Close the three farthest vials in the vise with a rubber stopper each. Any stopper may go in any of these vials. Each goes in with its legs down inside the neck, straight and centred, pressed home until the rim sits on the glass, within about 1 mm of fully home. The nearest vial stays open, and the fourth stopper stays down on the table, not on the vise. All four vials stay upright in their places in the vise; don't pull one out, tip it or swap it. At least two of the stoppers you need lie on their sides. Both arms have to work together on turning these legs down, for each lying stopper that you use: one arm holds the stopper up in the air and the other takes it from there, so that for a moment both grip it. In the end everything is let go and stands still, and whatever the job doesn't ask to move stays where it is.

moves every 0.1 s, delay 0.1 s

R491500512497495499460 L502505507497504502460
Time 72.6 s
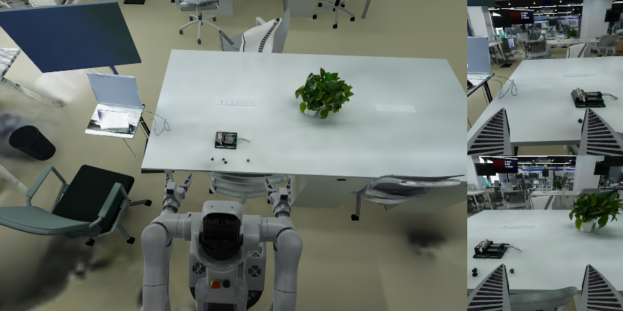C561 R561805382504537593600499496119e535757223 L430799390504534594600502495119e423753225

R483500525495490498460 L504509513493508505460
R481495528496489498460 L507506515494509505460
R481494530496489498460 L508505517494510504460
R479494532495488497461 L508508518493510505460
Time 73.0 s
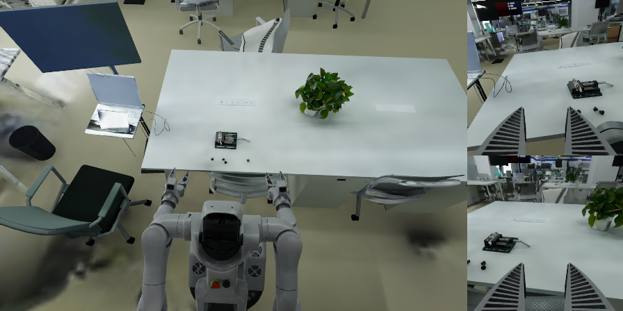C561 R556806390494544589600497508053e543772232 L431803393510543590599508485054e416761232

R481492530496489497486 L507505517495509505477
R482492531497489497500 L507504517495509505492
R481495533496488497500 L507507518493510505500
R485496530496489497500 L506506517494509505500
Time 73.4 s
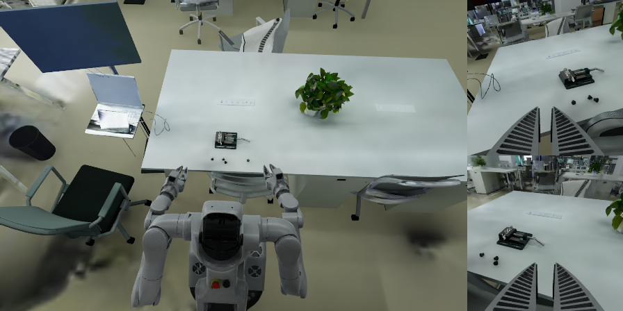C561 R547806402479553582596496527026e560792261 L434808400519554582594513470018e403774249

R486498530496489497500e540511570 L505505517494509505500
R484504531495489497500 L505507517493510505500
R491505530496491496500 L503506517494509505500e463499549
R494510529496491495500 L503505517495508506500e465493547
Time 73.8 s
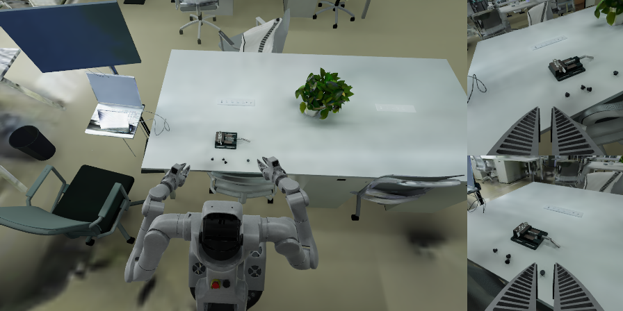C561 R540807411468558575591497541026e575796284 L437811405525562575589515458018e391778267

R490517528495491496500e537481541 L501507517494509507500
R488517528496491497500e535478538 L502507517494509506500
R495520527497492496500 L502507517494509506500
R494524523498493497500 L503507516493509506500
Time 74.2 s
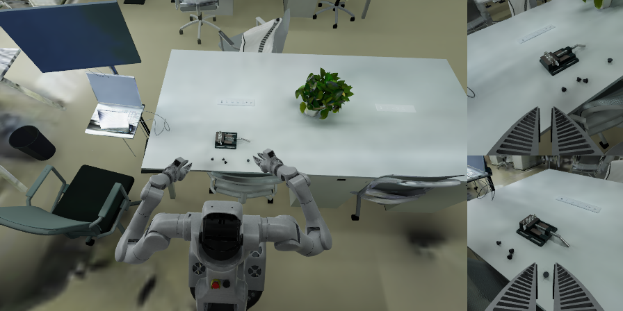C561 R535816421461565565584497554026e590790299 L439815411528570566582518446018e380774286

R495525523498494498500 L501506516493509506500
R498513515499497499500 L495502512497504505500
R500512515500497499500e511488513 L496502513497504504500
R493525514498495499500e510489515 L503508512494507504500
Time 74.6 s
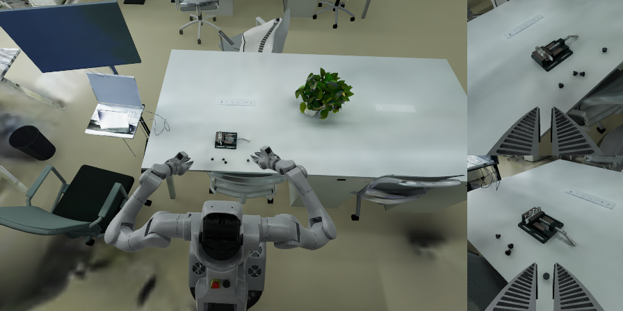C561 R532825427457568559580498560026e594785306 L440818415530577557575518436018e372763301

R496528519498495498500 L500505517494509506500
R500512516 L498498514498505504500e490468526
R500513514500498499500 L498497517498505504500e492463528
R496526512499496499500 L501506517494509506500
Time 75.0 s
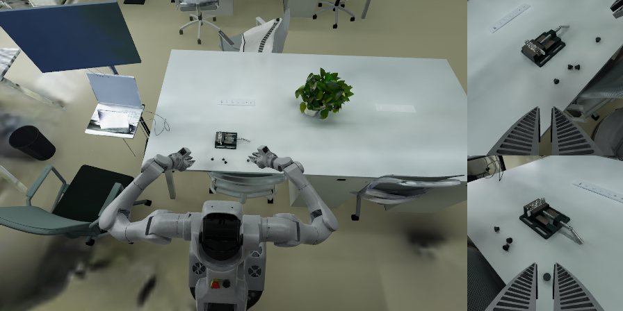C561 R529837431455571554575499566026e596783311 L443823418531584545566515426018e369751317

R496524513499497500500 L497498523496508506500
R498524511 L496492532497508506500
R499530506 L502499531494511507500
R499520502 L499486531499507504500
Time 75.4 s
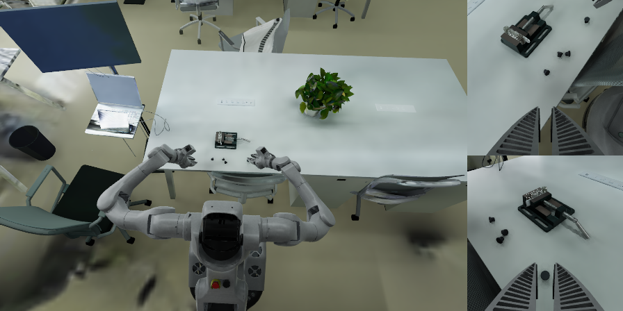C561 R529847435454572552574499568026e594784314 L444831421528591531555511417018e370742331

R499507500 L502483535500508504500
L505504525493512506500
L508495533494512506500
L508490534497510505500
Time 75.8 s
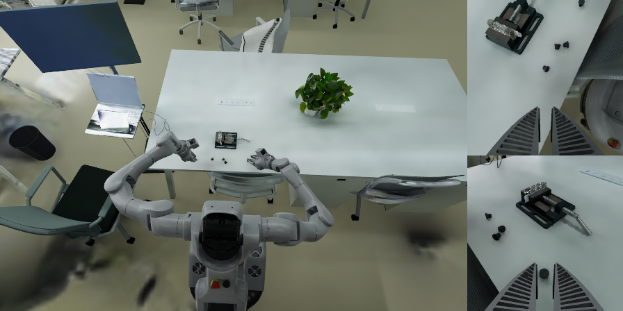C561 R529850435453572552574499568026e593785313 L444833428523596518541507409018e377736348

L508493526497508503500
L506495516498505501500
L505497512499504501500e511486515
L503502508498504502500e513485516
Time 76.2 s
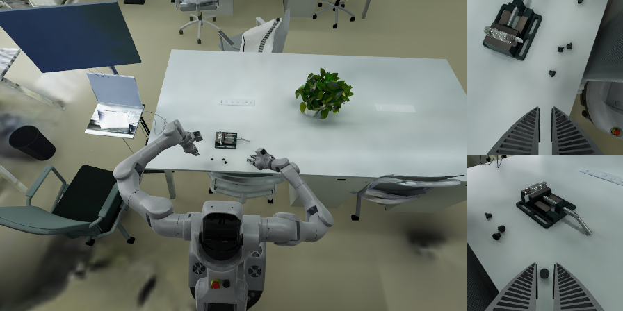C561 R529850435453572552574499568026e593785313 L447834435520598509531503405018e386731360

L503496514499504502500
L504497511498504502500
L503500508498504502500
L503500507499504501500
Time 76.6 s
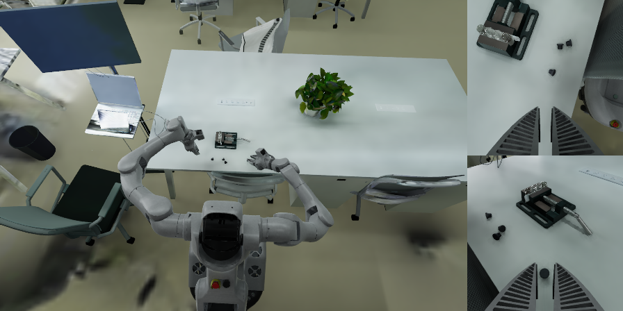C561 R529850435453572552574499568026e593785313 L447834439517598506527501404018e391727365

L503501506499503501500
L502502505498503502500e513486511
L502501503e509486508
L503491509
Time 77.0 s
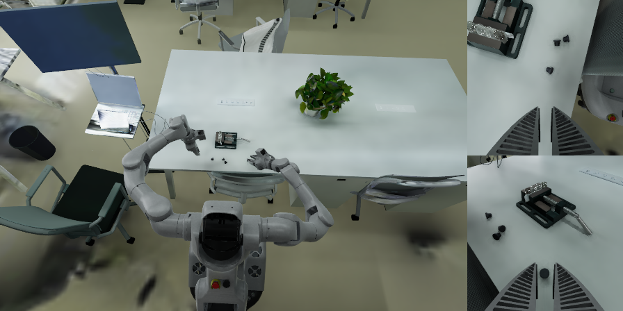C561 R529850435453572552574499568026e593785313 L448836440515599503523499403018e395725368

L502496503
hold
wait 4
R498506501
R496511502
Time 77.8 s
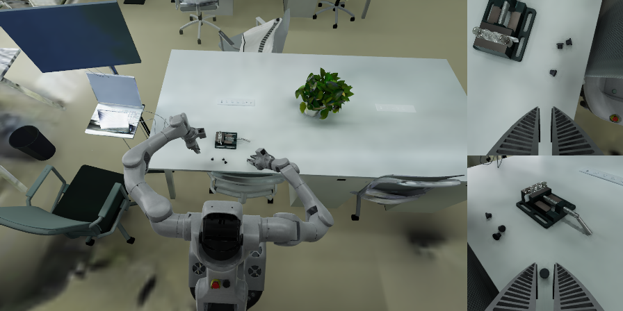C561 R528852435453572552574499568026e593785313 L448835440515599503523500403018e395724369

R496510503
R497505505
R497504504
R498501504
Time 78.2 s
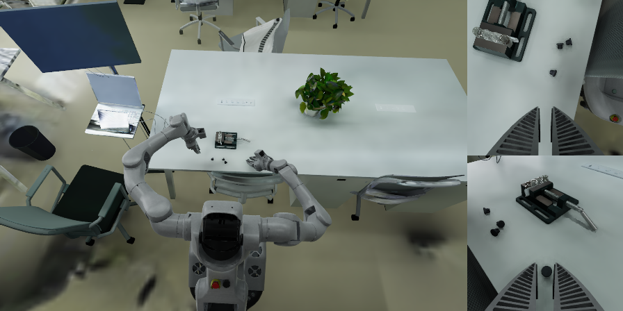C561 R527856435453572551574499568026e591786313 L448835440515599503523500403018e395724369

R499501504
R500502504
R500501503
R499501503
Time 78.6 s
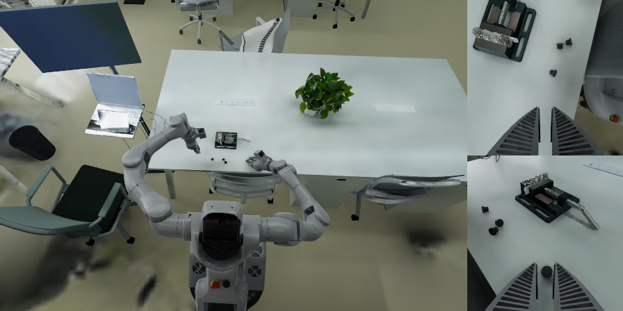C561 R527857436453572551574499568026e590787314 L448835440515599503523500403018e395724369

R499502503
R500501503
R500499503
R500498502
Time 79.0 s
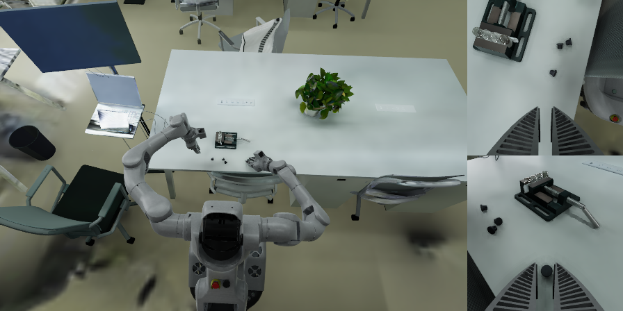C561 R526859436453572551574499568026e590787314 L448835440515599503523500403018e395724369

R500497502
R500497502
R500498502
R500498502
R500498501
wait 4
R500500501500500499495
R501500501500500499495
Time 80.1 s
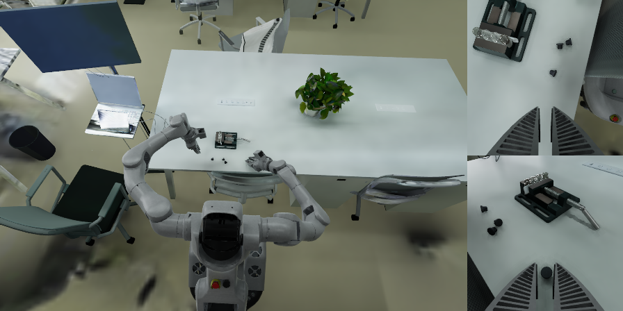C561 R526858436453572552574499568025e590787314 L448835440515599503523500403018e395724369

R500500499500500500494
R500501499500500500494
R500501499500500500494
R500501500500500500494
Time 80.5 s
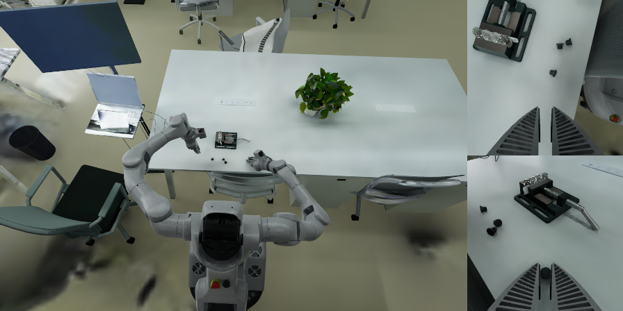C561 R526858436454572552574499568016e590787314 L448835440515599503523500403018e395724369

R500501500500500500495
R500501500500500500495
R500501500500500500507
hold
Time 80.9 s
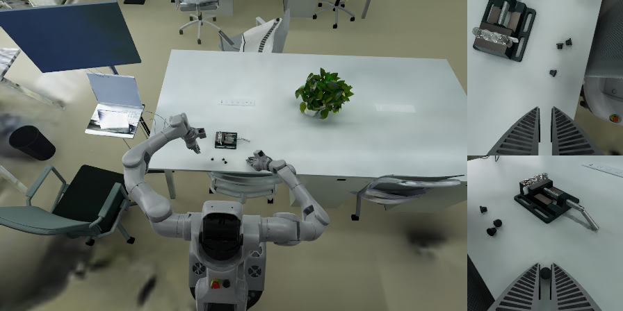C561 R526858437454572552574499568016e590787314 L448835440515599503523500403018e395724369

hold
hold
R498487501499500500504
R496473503
R487472515501503500500
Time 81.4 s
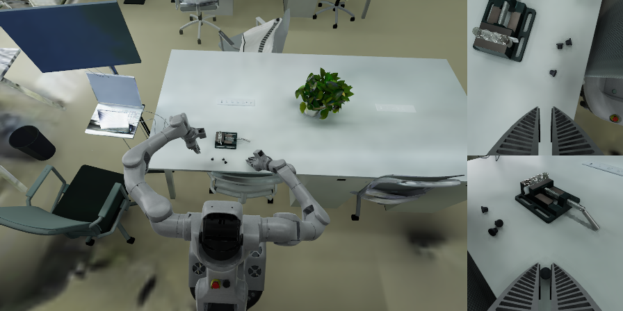C561 R525854437453572551574500568016e588787316 L448835440515599503523500403018e395724369

R480481523501506500500
R472484523500506501500
R471486524500506501500
R471488526500506501500
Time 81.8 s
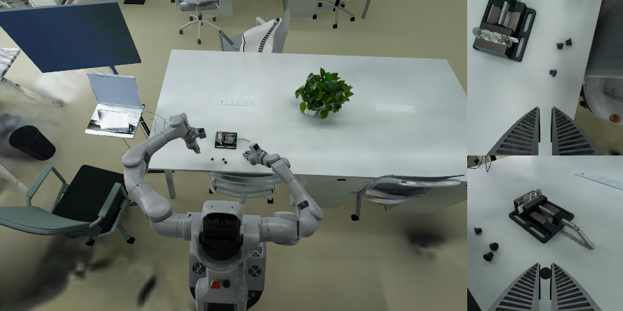C561 R518849446459572556580498561016e581789323 L448835440515599503523500403018e395724369

R470488526500506501500
R481490516500504501500
R481491516500504501500
R479492522500506500500
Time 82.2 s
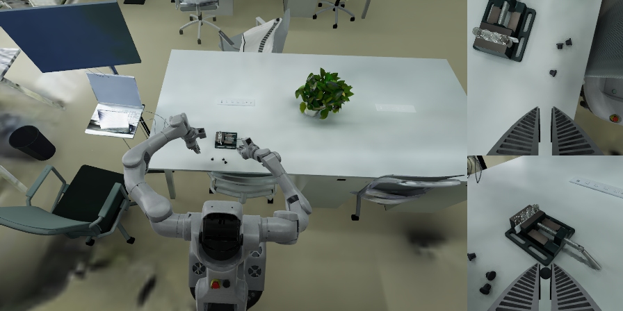C561 R510846454463572558584499554016e569790331 L448835440515599503523500403018e395724369

R472488526501506500500
R481491515500503501500
R481491515500503501500
R479492522500506500500
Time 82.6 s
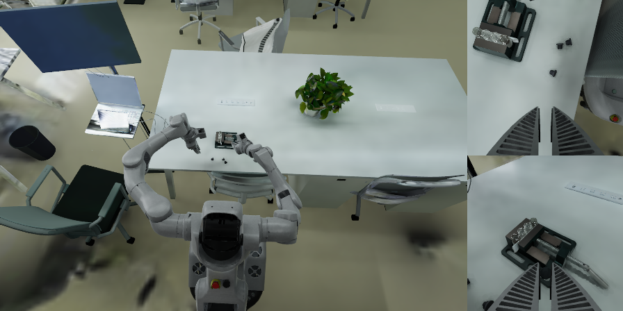C561 R503844461466572561587499549016e559790336 L448835440515599503523500403018e395724369

R471488526500506500500
R480491515
R481490516501503501500
R479491522501506500500
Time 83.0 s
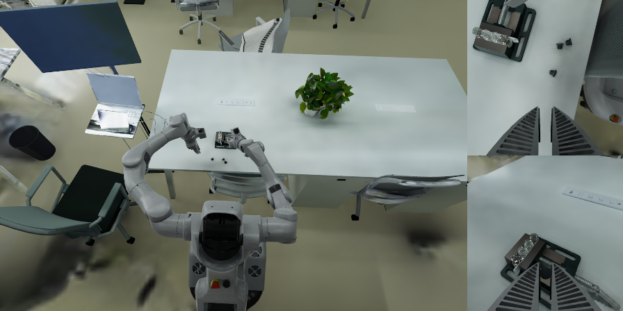C561 R495841469471572563590499543016e548786343 L448835440515599503523500403018e395724369

R470487526500506501500
R479489516500503501500e483485514
R482488517501504501500e484484513
R484491521501505500500
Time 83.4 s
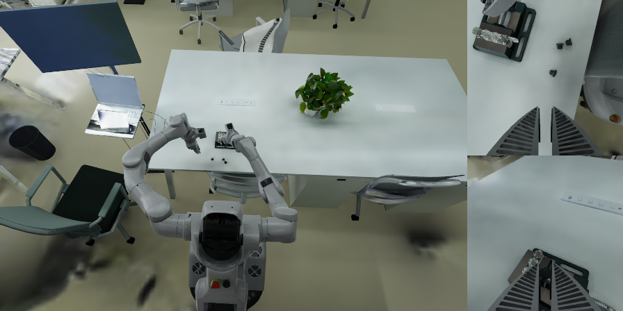C561 R488839477476572565593499536016e538780348 L448835440515599503523500403018e395724369

R477489520501504501500
R481490517501504501500
R488492511
R493499507
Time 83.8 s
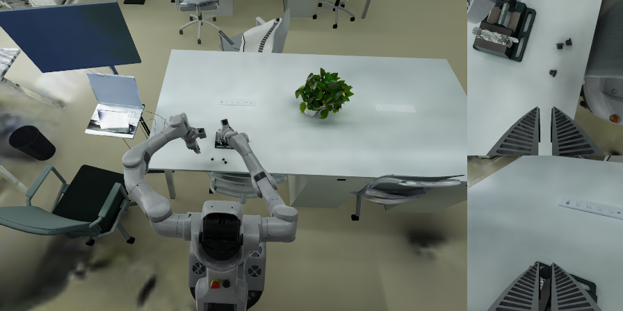C561 R481838484479572566595499531016e530774352 L448835440515599503523500403018e395724369

R497505506
R497506504500501500500
R497504504
R497502504
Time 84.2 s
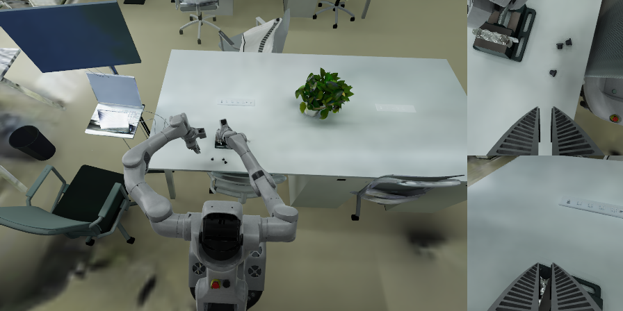C561 R480841485480572567596499529016e528772353 L448835440515599503523500403018e395724369

R497502504
R497502503
R497502503
R498502503
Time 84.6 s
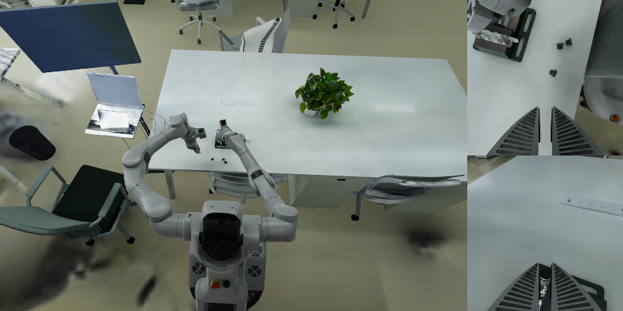C561 R479843486480572567596499529016e526771353 L448835440515599503523500403018e395724369

R499499503
R499497502
R499497502
R499497502
